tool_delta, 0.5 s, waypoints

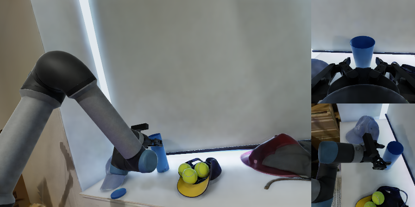R -66 211 891, 39 49 78, 89 1 -45, 85. Camera 364, 0 -2 100, 97 26 0

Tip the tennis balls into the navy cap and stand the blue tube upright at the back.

R511500425500500500501
